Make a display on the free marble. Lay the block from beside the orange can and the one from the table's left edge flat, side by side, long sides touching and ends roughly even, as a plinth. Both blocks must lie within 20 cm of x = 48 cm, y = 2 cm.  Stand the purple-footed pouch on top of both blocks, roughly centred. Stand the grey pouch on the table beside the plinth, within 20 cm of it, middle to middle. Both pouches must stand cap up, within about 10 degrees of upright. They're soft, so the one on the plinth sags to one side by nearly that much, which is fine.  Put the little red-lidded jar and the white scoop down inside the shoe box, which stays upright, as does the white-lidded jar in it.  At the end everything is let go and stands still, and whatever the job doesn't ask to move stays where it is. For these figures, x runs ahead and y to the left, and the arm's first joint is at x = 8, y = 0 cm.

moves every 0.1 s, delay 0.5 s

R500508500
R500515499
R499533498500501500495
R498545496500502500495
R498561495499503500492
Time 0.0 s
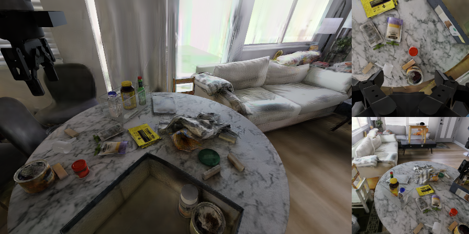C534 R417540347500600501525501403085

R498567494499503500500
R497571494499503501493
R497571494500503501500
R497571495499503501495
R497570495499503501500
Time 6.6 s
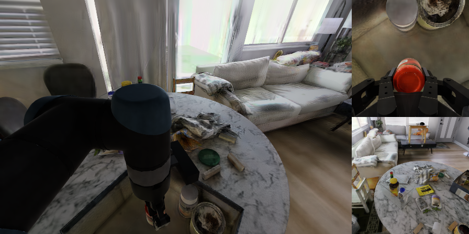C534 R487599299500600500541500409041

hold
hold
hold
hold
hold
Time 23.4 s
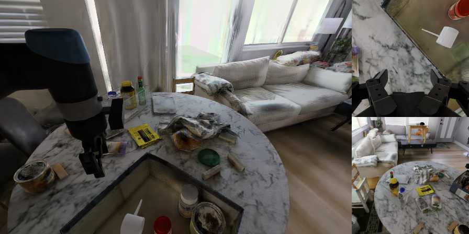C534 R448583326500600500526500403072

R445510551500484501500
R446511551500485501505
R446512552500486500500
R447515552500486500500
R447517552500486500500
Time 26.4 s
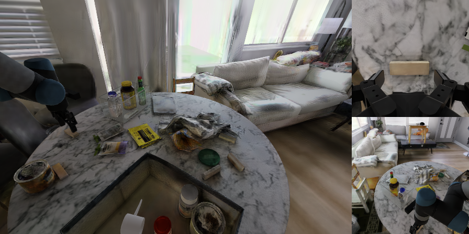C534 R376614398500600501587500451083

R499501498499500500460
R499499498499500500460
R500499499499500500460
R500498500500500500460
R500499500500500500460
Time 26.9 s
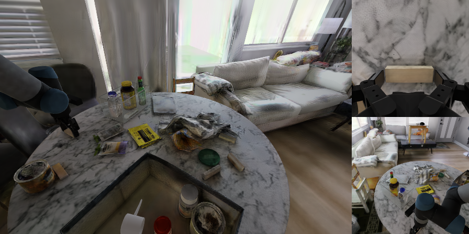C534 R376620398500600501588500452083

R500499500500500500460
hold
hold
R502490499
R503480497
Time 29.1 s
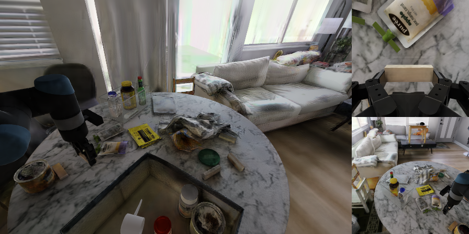C534 R418613353500600500582500442073

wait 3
R499506500
R499511500
R500514500
R500512500
R500508500
R499503500
R500501500
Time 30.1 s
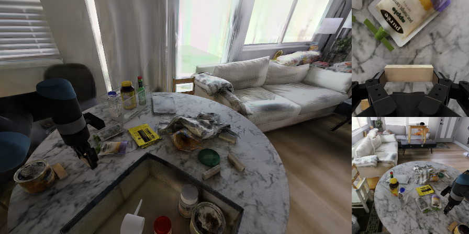C534 R419616351500600500582500442073

hold
hold
hold
hold
R500500500500501500514
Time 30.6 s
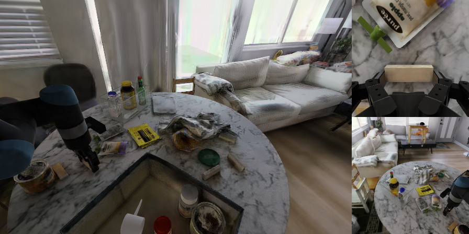C534 R419619351500600500582500442073

R500499500500501500512
R500499500500500500512
R500499500500500500506
R500489500
R500480500
R501475500
R501477501
R502485501
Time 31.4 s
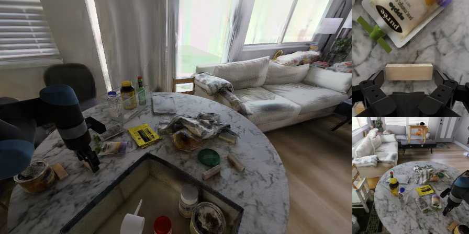C534 R418619351500600500581500442084

R502493501
R502499501
R502499501
hold
hold
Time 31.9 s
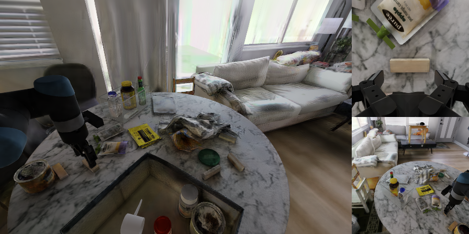C534 R418612351499600500581500442085

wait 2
R492498498498500501500
R484496495497501502500
R467493490494503505500
R457491487492504506500
R450491485490504507500
R453491485491503506500
R466493489494503505500
R477495493496502503500
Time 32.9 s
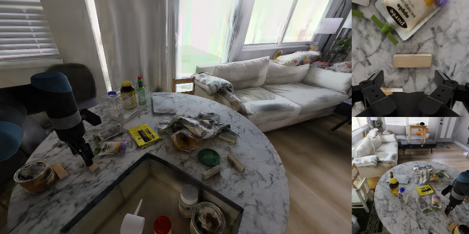C534 R415610350498600497581500441085

R490498497
R495499499
hold
hold
R500506501
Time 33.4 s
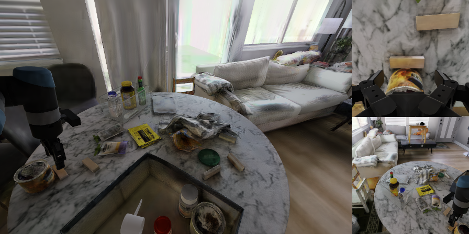C534 R396606344488598485577500437085

R500513500
R500521500
R499524499
R499524499
R498522498
R498518498
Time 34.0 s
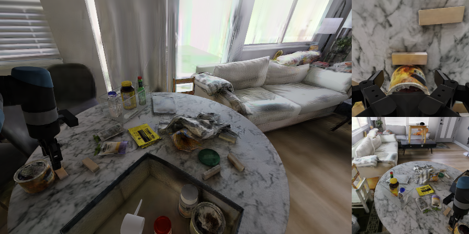C534 R394607344487598484577500436085

R498516498
R498510498
R498505498
R498501498500499501460
R498500498500499501460
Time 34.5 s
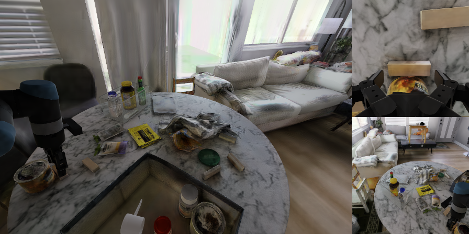C534 R394616344487598484577500436085

R498499499500500500460
R498497499499500500460
R499499499500500500460
R499499499500500501460
hold
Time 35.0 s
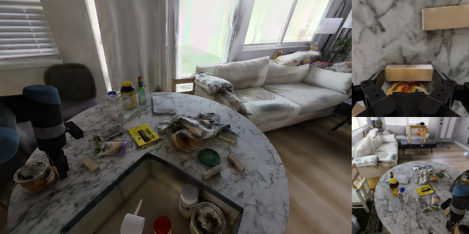C534 R394619344487598484577500437077

hold
hold
hold
R501491499
R502482499
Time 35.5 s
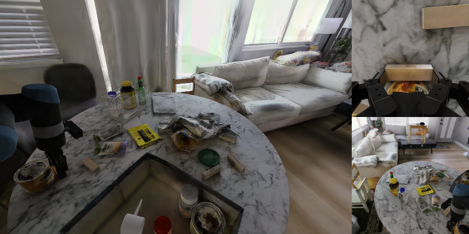C534 R394618344487598484577500436073

R516470501500498500490
R529466502500496499490
R543480502500495499490
R547498502500496499490
R538512502500497500490
R526511502
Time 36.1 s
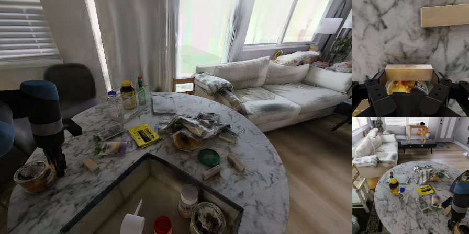C534 R395614343486598484577501437073

R511507501
R506502500
hold
hold
hold
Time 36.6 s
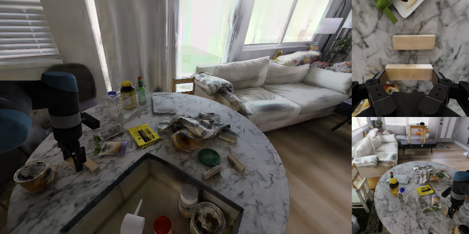C534 R411610344488598483581500441072

hold
R501506501
R501513502
R501519502
R500520501
R501515502
R501509503
R502504505
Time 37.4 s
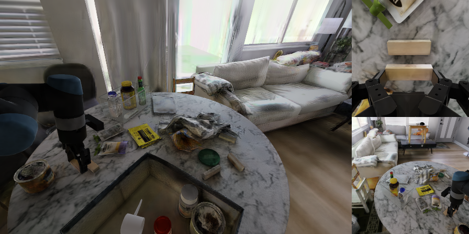C534 R414612344488598483581500442072

R502502505
R501501504
hold
hold
hold
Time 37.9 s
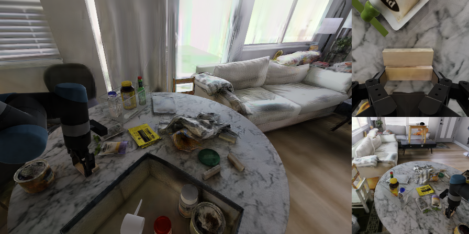C534 R415619345488598483581500442072

hold
R500500500500499500514
R500500500500499500512
R500499500500500500512
R500499500500500500506
R500489500
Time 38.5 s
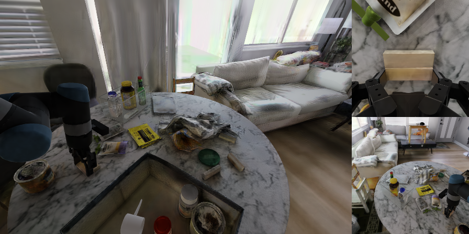C534 R415619346488598483581500442072

R501480500
R501475501
R501478500
R500487500
R500494500
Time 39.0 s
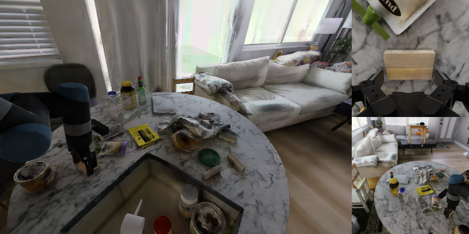C534 R415619346488598483581500442085

hold
hold
hold
R501499503502503497500
R502498507503507495500
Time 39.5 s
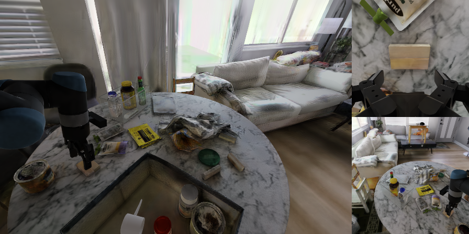C534 R415610347488598483582500442085

R503497515507514489500
R503497520509518484500
R503496525512523479500
R503496526512524478500
R504495527513526478500
R504496526513526478500
R504496526513526478500
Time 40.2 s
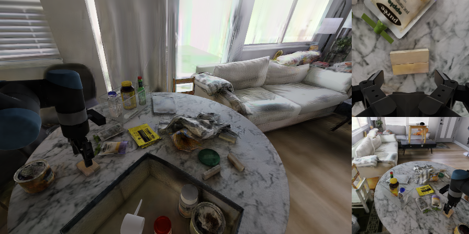C534 R417610350496599489574496433085

R503497526513525478500
R502497522511522481500
R502498519510519483500
R502499512506512489500
R501500507504508493500
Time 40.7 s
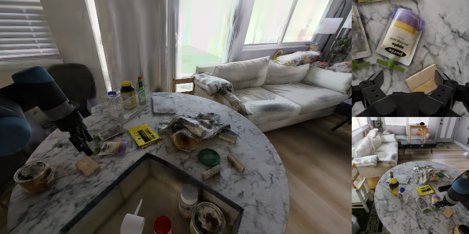C534 R419607363530595504540491409085

R500500502501503498500
hold
hold
hold
hold
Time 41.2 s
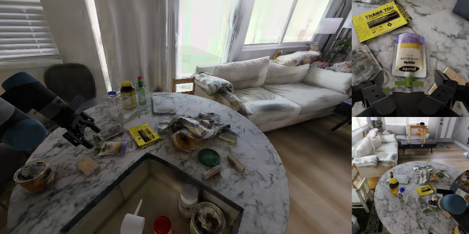C534 R421605372556583505510500400085

R509505501
R517509501
R529517502
R535520502
R528523502
R517523501
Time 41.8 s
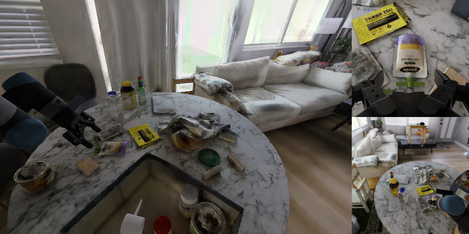C534 R421605372557582505508500400085

R506521500
R503520499
R500511499
R500506499
R500500499500500500460
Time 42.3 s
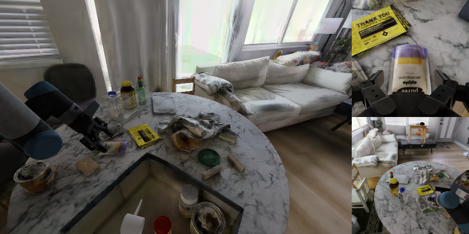C534 R433613373557582505508500400085

R500499500500500500460
R500498500500500500460
R500499499500500500460
R500499499500500500460
R500499499500500500460
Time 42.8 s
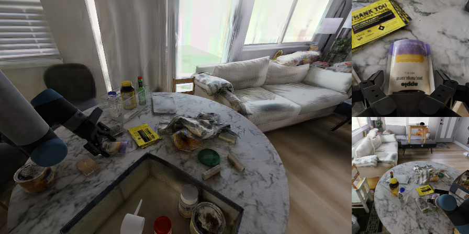C534 R434619373557582505508500400083

hold
hold
hold
R500490499
R499481498
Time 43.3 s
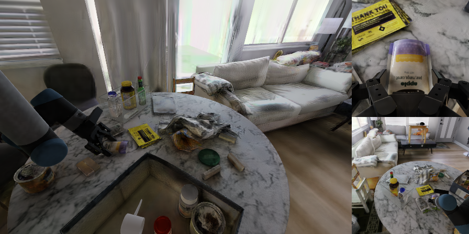C534 R434618373557582505508500400072

R497476496495497508490
R495478494490493517490
R493478491486490525490
R492479490485488528490
R492481489483488529490
R493483489483487530490
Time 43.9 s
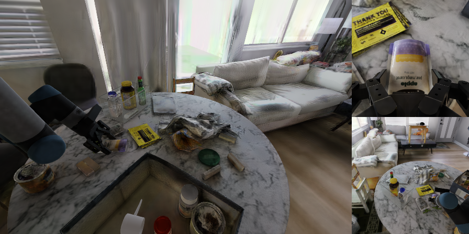C534 R434614373556582504508500400071

R492484488483487530490
R491484487484487530490
R489485485483487529490
R489487483483488529490
R487488480483488530490
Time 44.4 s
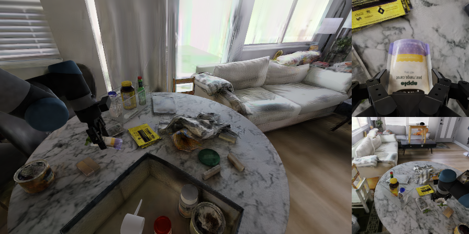C534 R430606368519598489528484405071

R486489478483488530490
R486491478483487530490
R487492479483487530490
R490496483484488528490
R493498487485489526490
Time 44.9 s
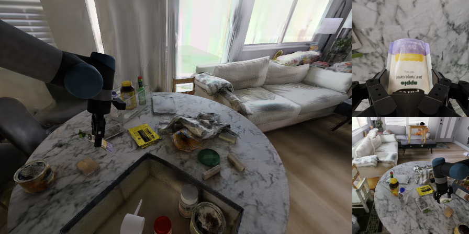C534 R424599361478590463555481419072

R496501493489492519490
R498502496493494513490
R499502498497498506490
R500501499499499502490
hold
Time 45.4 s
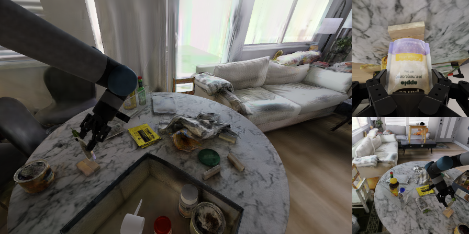C534 R418595352452560436576493436072

hold
hold
hold
R500506500499500501490
R501512500
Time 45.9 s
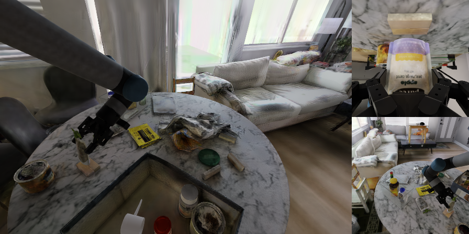C534 R417595350448546429581500441072

R501515500
R501514500499500501490
R500512500
R500510499
R500506500
R500503499
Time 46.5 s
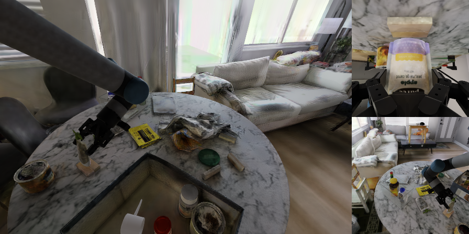C534 R418597350447546428581500441072

hold
hold
hold
hold
hold
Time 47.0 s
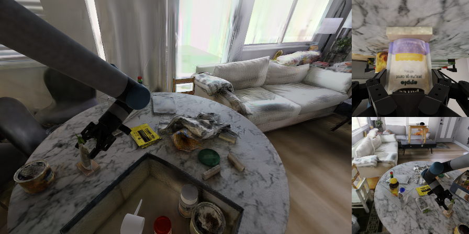C534 R418601350447545428581500441072

hold
R499500500500500500514
R499500500500500500513
R500499500500500500513
R500499500500500500507
R504495506
R509492513
R515485521
R518481525
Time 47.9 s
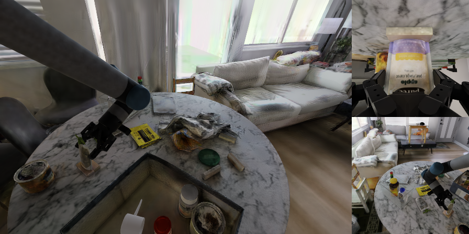C534 R418602350447545428581500441081

R515482522
R511486517
R505493508
R502497504
hold
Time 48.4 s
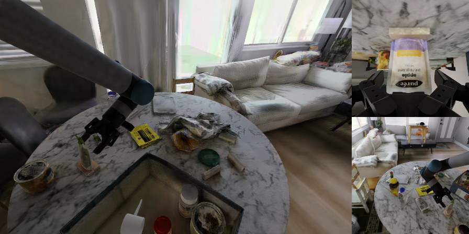C534 R421598355447544428581501441085

hold
R499501504503500497500
R497502506506501494500
R494505512514502486500
R492506517520503481500
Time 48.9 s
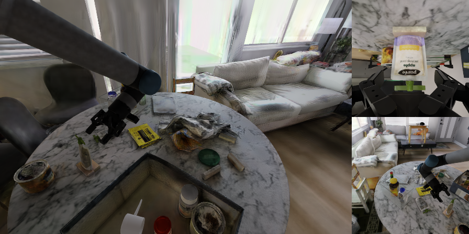C534 R425594360447544428581501441085

R489508522526503476500
R489508524528503475500
R488508525530504474500
R489507525530504474500
R489506525530504473500
R489506525529504473500
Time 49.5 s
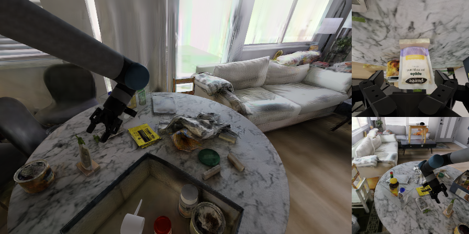C534 R423596364455566439579497439085

R489506525529504473500
R488506525529504474500
R488506524529504474500
R489505524529504474500
R491505520524503478500
